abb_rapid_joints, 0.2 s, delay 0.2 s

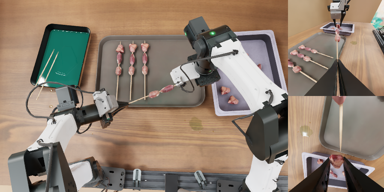R joints 28 118 101 -73 2 -88, 350 -68 112, 0 -3 -100, 90 44 -1, 30. L joints 21 78 22 -18 69 72, 235 171 103, 43 -84 -33, -89 -45 1, 3. Camera 32 53 880, 29 7 -95, 11 -99 -4
T_ROB_R: MoveAbsJ [28.4,118.1,100.6,-73.4,2.2,-87.8], vmax, fine, tool0;
T_ROB_R: g_MoveTo 30.4;
T_ROB_L: MoveAbsJ [21.0,78.2,22.5,-17.7,68.9,72.2], vmax, fine, tool0;
T_ROB_L: g_MoveTo 2.5;

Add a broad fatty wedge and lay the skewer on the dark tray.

T_ROB_R: MoveAbsJ [30.0,118.9,104.2,-75.1,3.4,-87.7], vmax, fine, tool0;
T_ROB_R: g_MoveTo 26.9;
T_ROB_L: g_MoveTo 0.0;
